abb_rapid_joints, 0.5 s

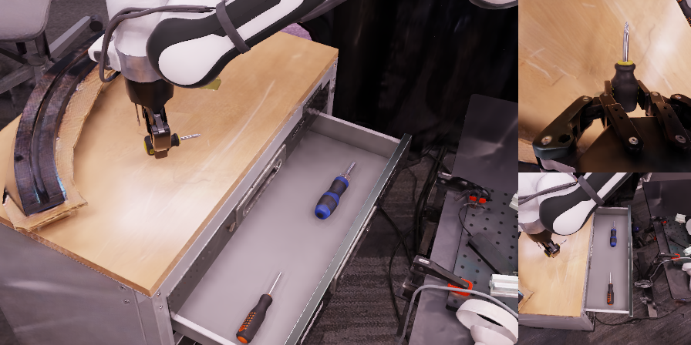R joints 14 35 1 -89 -1 125 -27, 683 184 64, 2 0 -100, -68 73 -1, 32. Camera 199 846 827, 28 -63 -72, -91 -41 0
MoveAbsJ [14.1,34.7,1.2,-88.5,-0.9,124.6,-27.4], vmax, fine, tool0;
g_MoveTo 31.6;

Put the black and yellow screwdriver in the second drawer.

MoveAbsJ [13.8,34.2,1.5,-87.9,-0.7,121.8,-27.6], vmax, fine, tool0;
g_MoveTo 0.0;
